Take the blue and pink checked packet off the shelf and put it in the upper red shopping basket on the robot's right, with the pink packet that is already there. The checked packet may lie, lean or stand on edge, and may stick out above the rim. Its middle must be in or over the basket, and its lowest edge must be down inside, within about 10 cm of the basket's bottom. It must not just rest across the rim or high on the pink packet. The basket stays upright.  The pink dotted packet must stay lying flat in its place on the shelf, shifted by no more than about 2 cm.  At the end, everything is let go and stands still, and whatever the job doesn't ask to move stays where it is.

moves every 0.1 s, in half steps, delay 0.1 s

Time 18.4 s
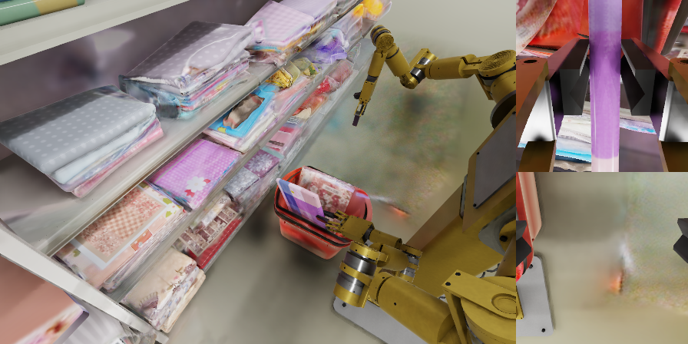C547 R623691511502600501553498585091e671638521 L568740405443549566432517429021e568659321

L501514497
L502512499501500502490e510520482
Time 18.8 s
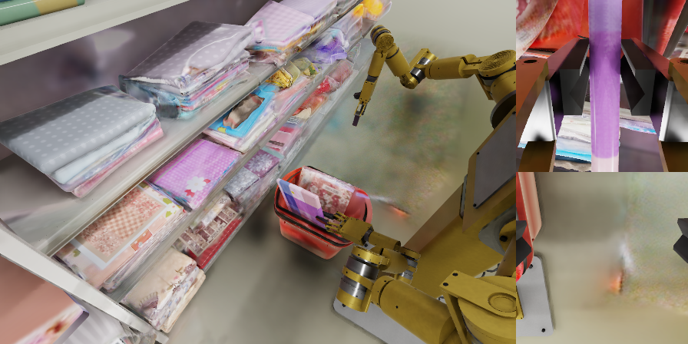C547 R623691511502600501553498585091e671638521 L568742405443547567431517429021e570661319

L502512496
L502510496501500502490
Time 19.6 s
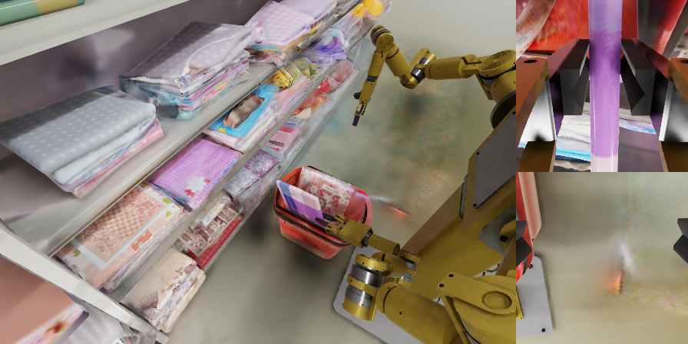C547 R623691511502600501553498585091e671638521 L567745405441546567431516429021e572665316

L503508498500502500490
L502508499
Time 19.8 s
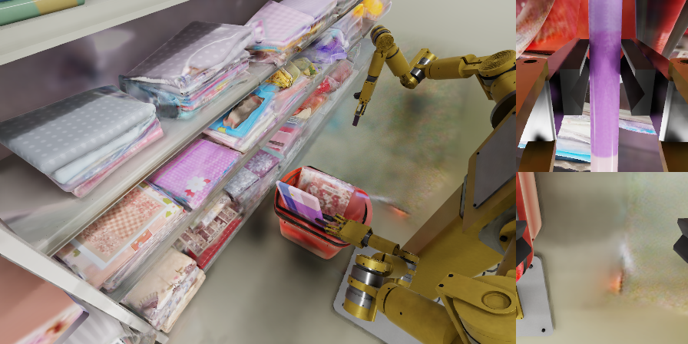C547 R623691511502600501553498585091e671638521 L567745405441546567432516429021e572665316

L502508499
L502508496
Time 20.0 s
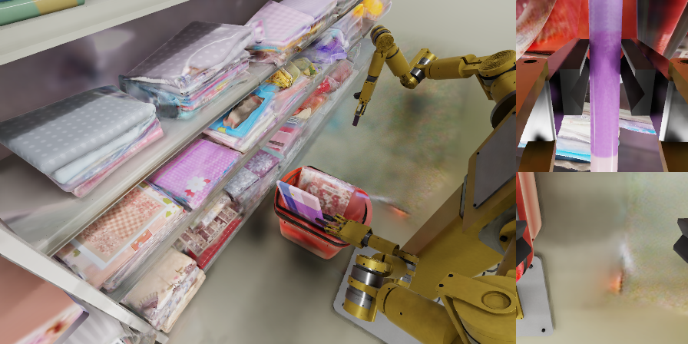C547 R623691511502600501553498585091e671638521 L568745405442545567431516429021e572665315

L503508498e505512485
L503508498e507514484
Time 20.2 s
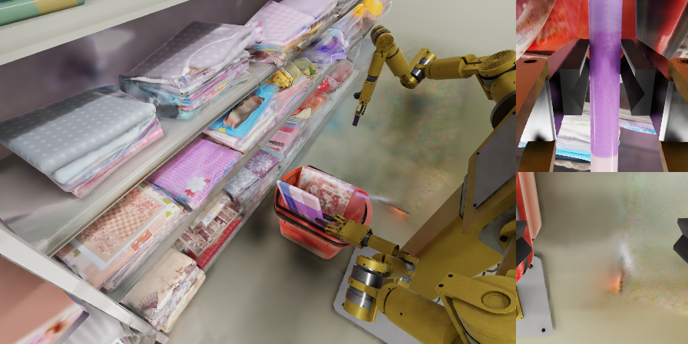C547 R623691511502600501553498585091e671638521 L568745405442545568431516430021e573666315

L502512492
L502508496502500499490
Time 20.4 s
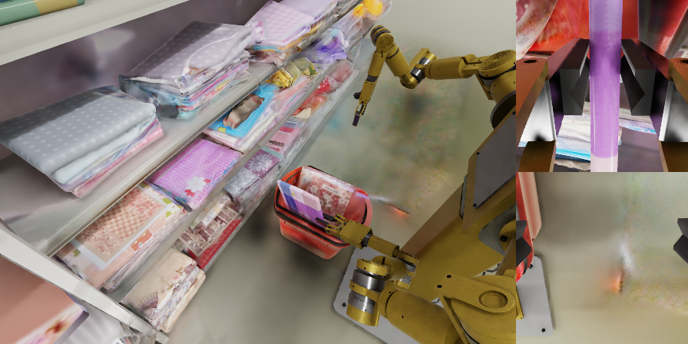C547 R623691511502600501553498585091e671638521 L568746405442545568430516430021e573667313

L501506497
L501506497
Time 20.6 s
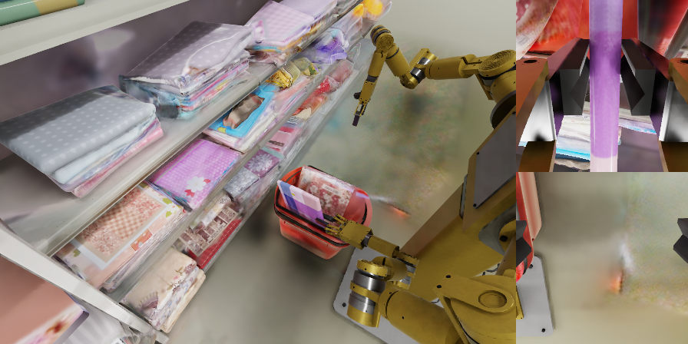C547 R623691511502600501553498585091e671638521 L568746405442544568430517430021e573667313

L502504499
L503504498
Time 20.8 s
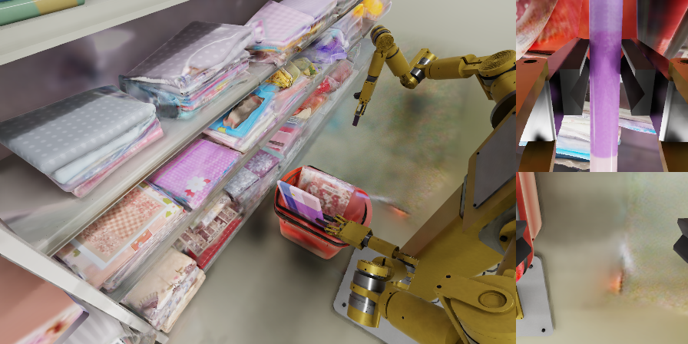C547 R623691511502600501553498585091e671638521 L568746405442544568431517430021e574667313

L503504498
L502504499
L502504499
L503504498
L503504498
L502504499
L501504497
L501504497
L502504499
L502504499500500500540
L502504499500500500540
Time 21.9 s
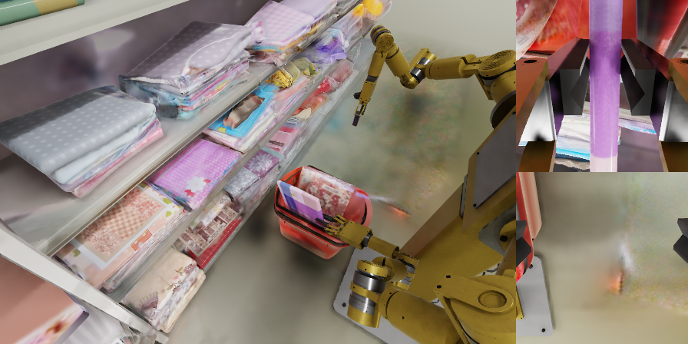C547 R623691511502600501553498585091e671638521 L568746405442544568431517430028e574667313

L503504498499500498540
L502502499499500498539
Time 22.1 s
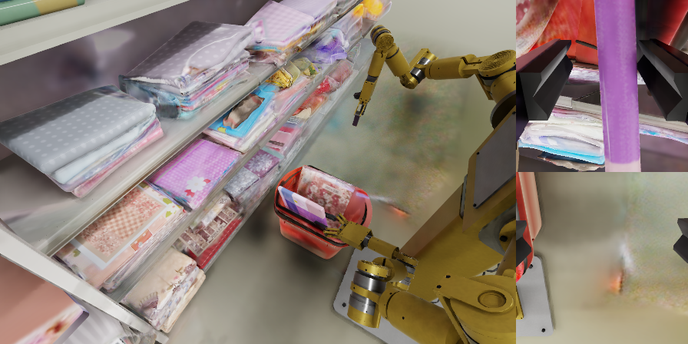C547 R623691511502600501553498585091e671638521 L568747405442545568431517430054e574667313

L499500498500500500526
L500500500500500500514
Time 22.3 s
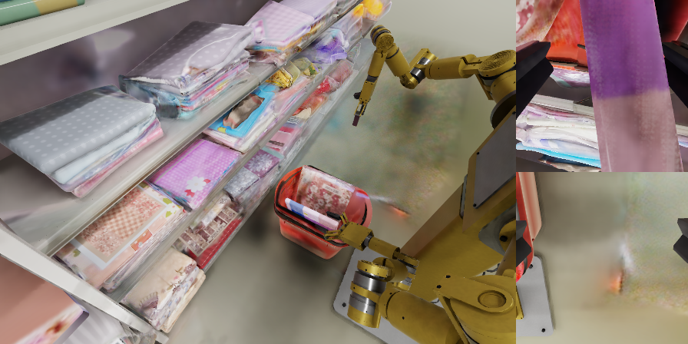C547 R623691511502600501553498585091e671638521 L569748405443546568430517430078e574667313

L500500500
hold
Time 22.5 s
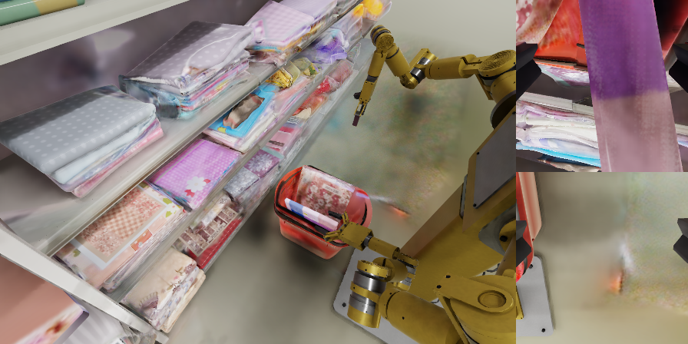C547 R623691511502600501553498585091e671638521 L569748405443545568431517430085e574667313

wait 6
L501498497e500500500
L501490490e491498501
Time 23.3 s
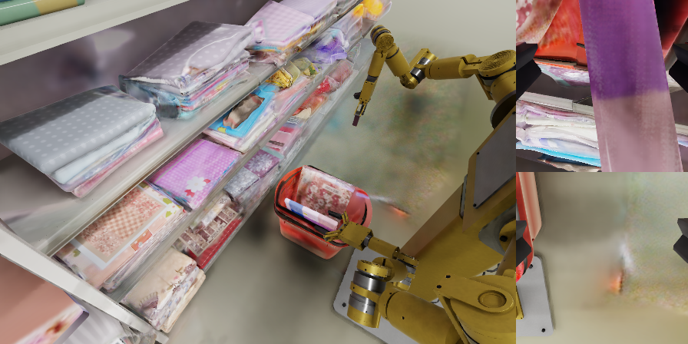C547 R623691511502600501553498585091e671638521 L569747405443546568431518430085e573667313

L502476485496498498500e479494501
L502464480495498496500e468490501
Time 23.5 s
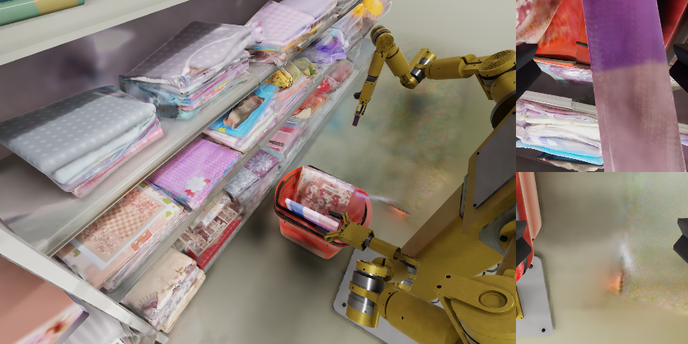C547 R623691511502600501553498585091e671638521 L570745403443547567431517430085e571667313

L500450477497500495500e459486502
L499438475497500495500e452482502
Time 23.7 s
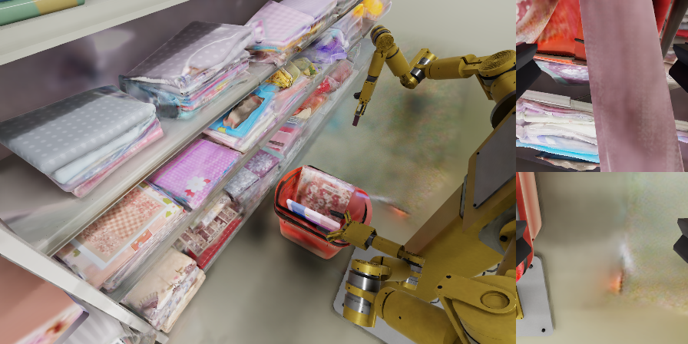C547 R623691511502600501553498585091e671638521 L570741401443548567431517429085e568666313

L495428473496500493500e451482500
L492422472496500493500e450480498
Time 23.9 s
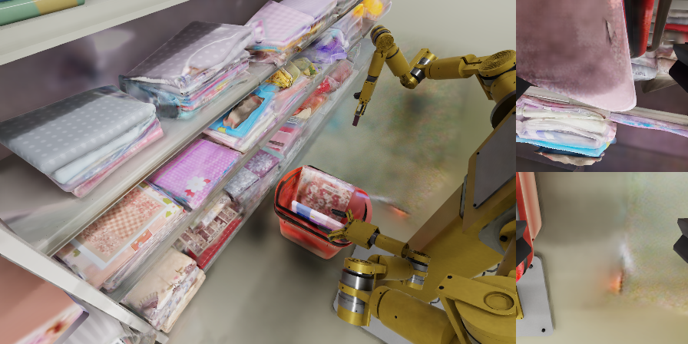C547 R623691511502600501553498585091e671638521 L570734398444550566432517429085e563664313

L486418473e454480498
L488422477500500496500e458480498
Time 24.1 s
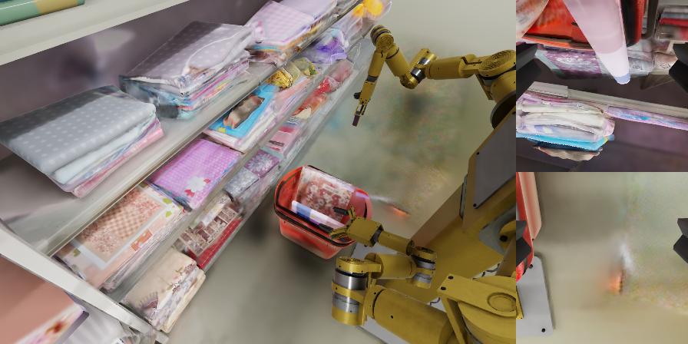C547 R623691511502600501553498585091e671638521 L569725395445552565432517429085e558662313

L487432480501502494500e462482496
L488446484e469484496
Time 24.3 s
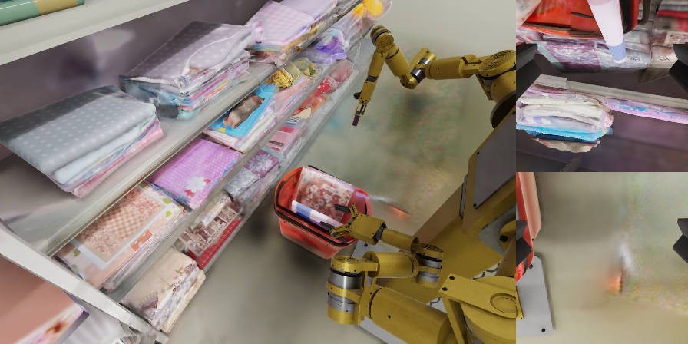C547 R623691511502600501553498585091e671638521 L568717392446553565432518429085e555660313

L491470489e483490499
L498488497e493496500
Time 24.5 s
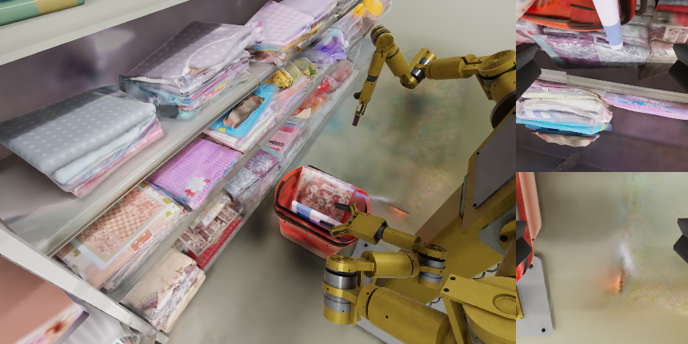C547 R623691511502600501553498585091e671638521 L566712390447553566432519429085e552658313

hold
hold
